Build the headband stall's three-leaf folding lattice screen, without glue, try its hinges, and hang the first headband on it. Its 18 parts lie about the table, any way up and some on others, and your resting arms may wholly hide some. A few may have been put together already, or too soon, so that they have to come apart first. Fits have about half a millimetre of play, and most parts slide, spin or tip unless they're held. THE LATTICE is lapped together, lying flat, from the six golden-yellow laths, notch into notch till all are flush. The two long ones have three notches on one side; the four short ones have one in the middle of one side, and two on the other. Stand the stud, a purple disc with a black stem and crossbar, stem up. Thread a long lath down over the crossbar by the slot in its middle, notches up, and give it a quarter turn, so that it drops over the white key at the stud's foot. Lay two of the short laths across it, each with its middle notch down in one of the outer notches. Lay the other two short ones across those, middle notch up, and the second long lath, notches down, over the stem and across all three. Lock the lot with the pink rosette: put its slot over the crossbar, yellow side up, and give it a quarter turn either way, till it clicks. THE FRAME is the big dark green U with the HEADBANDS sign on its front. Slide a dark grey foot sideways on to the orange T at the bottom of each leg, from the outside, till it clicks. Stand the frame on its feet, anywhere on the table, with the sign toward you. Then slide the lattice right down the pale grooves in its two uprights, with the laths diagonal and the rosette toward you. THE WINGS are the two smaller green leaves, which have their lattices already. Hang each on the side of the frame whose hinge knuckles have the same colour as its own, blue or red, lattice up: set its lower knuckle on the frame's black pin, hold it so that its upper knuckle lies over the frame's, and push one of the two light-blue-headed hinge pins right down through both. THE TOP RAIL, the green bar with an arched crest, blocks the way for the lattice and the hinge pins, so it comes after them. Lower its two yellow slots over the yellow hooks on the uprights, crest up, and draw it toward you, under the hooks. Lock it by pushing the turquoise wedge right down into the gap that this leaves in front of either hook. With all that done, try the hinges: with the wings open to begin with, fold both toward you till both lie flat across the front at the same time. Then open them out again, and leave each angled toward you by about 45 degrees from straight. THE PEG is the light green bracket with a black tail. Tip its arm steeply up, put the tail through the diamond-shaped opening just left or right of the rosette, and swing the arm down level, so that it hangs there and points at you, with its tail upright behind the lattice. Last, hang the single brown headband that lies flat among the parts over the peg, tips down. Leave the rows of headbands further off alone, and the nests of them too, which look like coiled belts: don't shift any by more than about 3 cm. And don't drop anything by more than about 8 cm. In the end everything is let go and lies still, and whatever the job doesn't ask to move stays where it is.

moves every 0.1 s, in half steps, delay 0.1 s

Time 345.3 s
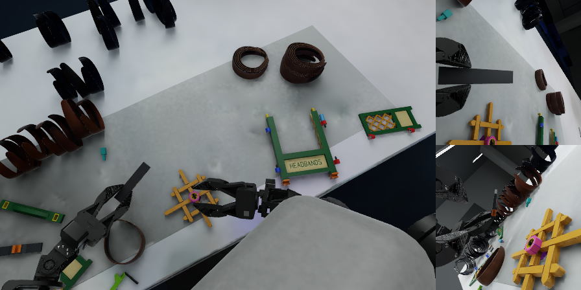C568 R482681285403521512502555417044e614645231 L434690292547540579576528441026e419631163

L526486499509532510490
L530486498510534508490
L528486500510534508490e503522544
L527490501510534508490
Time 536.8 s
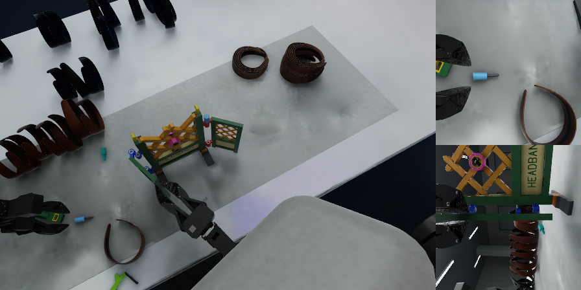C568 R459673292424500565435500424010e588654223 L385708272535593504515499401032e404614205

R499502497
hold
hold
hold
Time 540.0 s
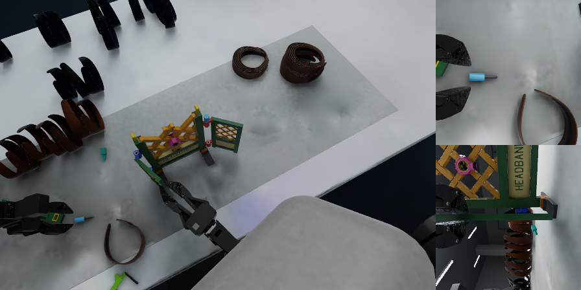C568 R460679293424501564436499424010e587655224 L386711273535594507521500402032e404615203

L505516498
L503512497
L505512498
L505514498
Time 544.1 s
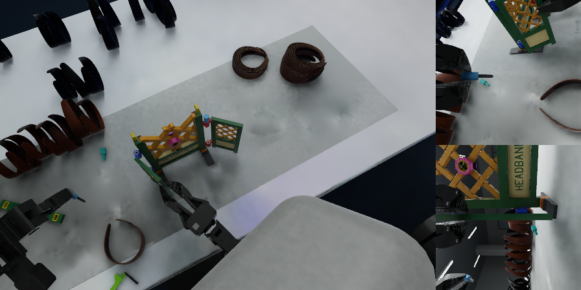C568 R460679293424501565435499424010e587655224 L407664283512581557419541458013e399587168

L540456523522530516490
L540458523522530515490
L540460525522528515490
L542464524520528516490
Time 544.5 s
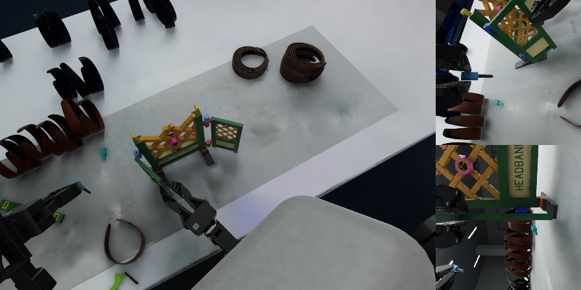C568 R460679293424501565435499424010e587655224 L414656288516574566408536482013e399585166

L544466525520530516490
L544470527522530515490
L545472527522528515490
L548482526520528514490
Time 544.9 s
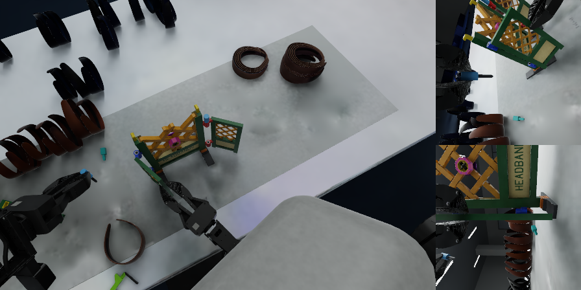C568 R460679293424501565435499424010e587655224 L421650293521565573403524506013e399585166

L550486527520530514490
L548490526520530514490
L548492526519528513490
L550496527519528513490
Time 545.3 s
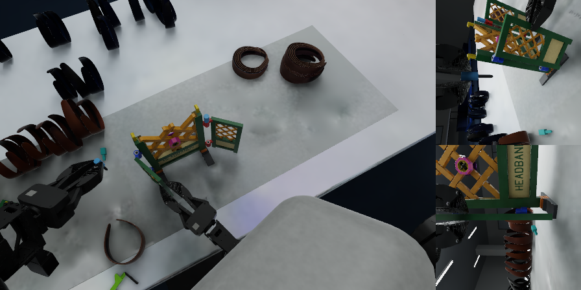C568 R460679293424501565435499424010e587655224 L430647299529557577405510529013e399588168

L547498528517526512490
L536500519511518506490e500532517
L526500516504506501490e501532515
L521498518
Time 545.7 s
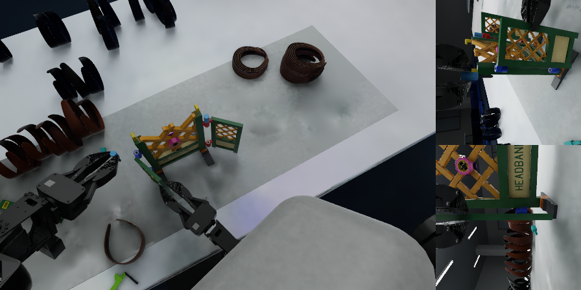C568 R460679293424501565435499424010e587655224 L437648304537552577410499543013e398593172

L524496517
L520496514
L516496510
L512492509
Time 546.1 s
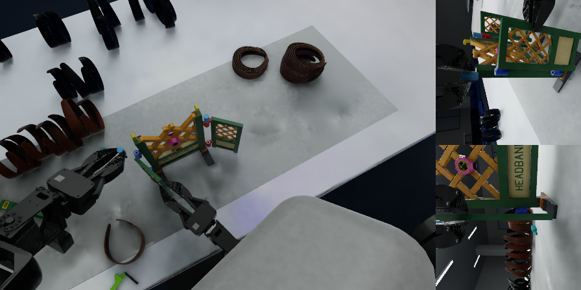C568 R460679293424501565435499424010e587655224 L441648306537552577410500543013e398597175

L512494509502502501490
L512494509
L512494509
L510496508
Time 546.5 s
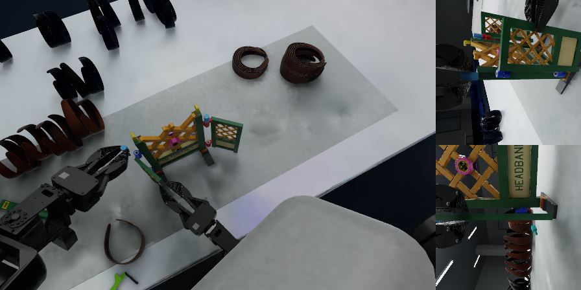C568 R460679293424501565435499424010e587655224 L443648308537552577410499544013e398598177

L507494505
L503494503
L501496503
L502496501
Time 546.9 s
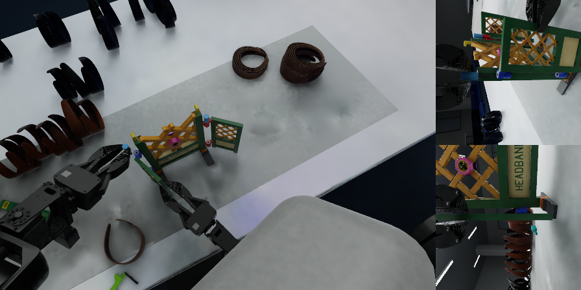C568 R460679293424501565435499424010e587655224 L444648308537552577410499544013e398599178

L502496501
L502496501
L502496501
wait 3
L503504503502502501490
L505510508
L510512508
L510512508
L505510504
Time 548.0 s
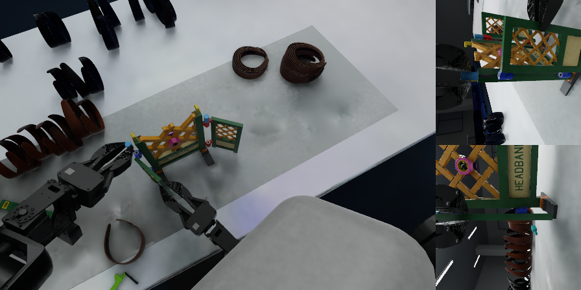C568 R460679293424501565435499424010e587655224 L445649310538551577411498545013e398601179

L502510501
L498512499
L500514500
L500514500
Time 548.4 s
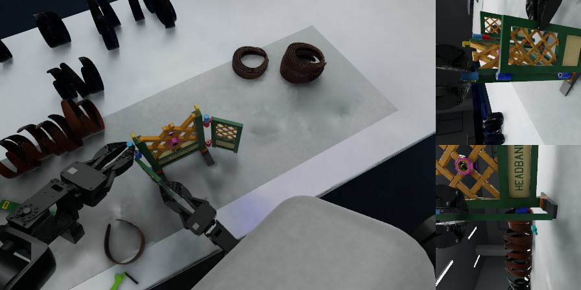C568 R460679293424501565435499424010e587655224 L445650310538551577411498545013e398602179

L500514500
L501514498
L501514498
L501510498
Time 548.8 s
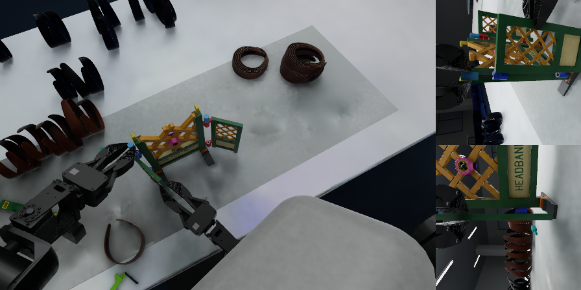C568 R460679293424501565435499424010e587655224 L445652311538551578411498545013e399602180

L501506498
L501506498
L501506498
L501504498
hold
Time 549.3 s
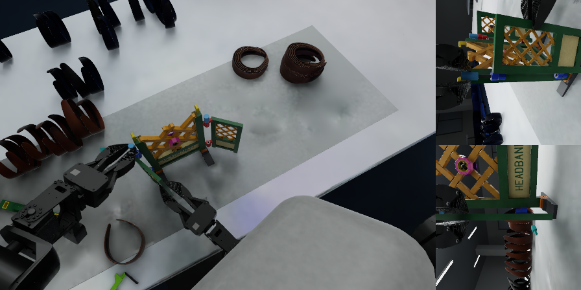C568 R460679293424501565435499424010e587655224 L445652310538551577411498545013e399603180

L500508500
L500516500
L500518500
L500514500
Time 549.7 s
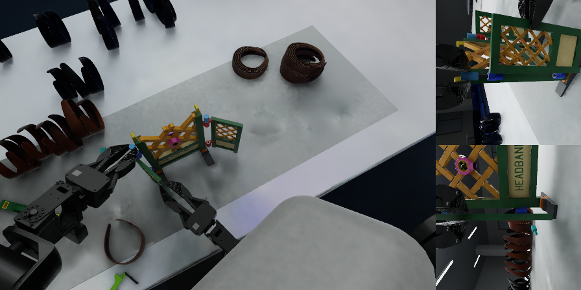C568 R460679293424501565435499424010e587655224 L445654310538551577411498545013e399603180

L500512500
L500512500
L500512500
L501516498
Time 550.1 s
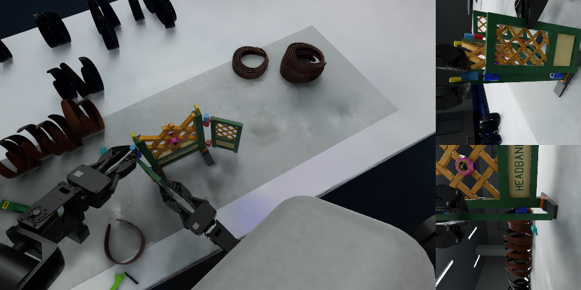C568 R460679294424501565435499424010e587655224 L445655311538550578411498545013e399604180

L499516497
L499508497
L501504498
hold
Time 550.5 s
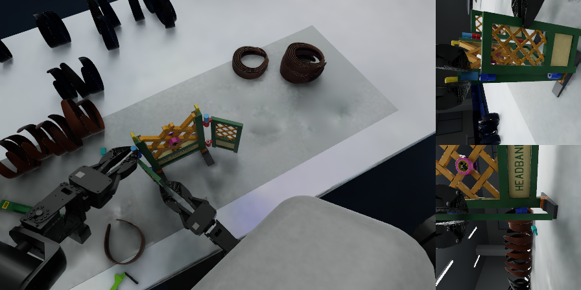C568 R460679293424501565435499424010e587655224 L445657311538551577411498545013e399605180

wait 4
L499506497
L499508497
L498506499
L498504499
hold
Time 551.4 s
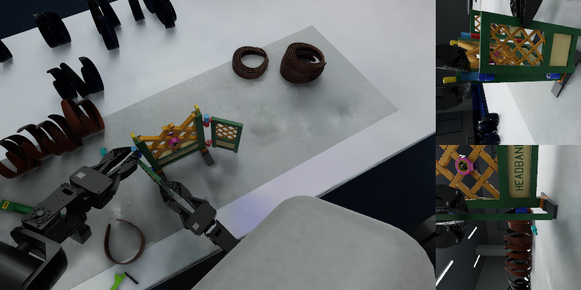C568 R460679293424501565435499424010e587655224 L445658311538551578411498545013e399605180

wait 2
L500502500
L500500500
L500500500500500500514
L500500500500500500514
L500500500500500500511
L501492503
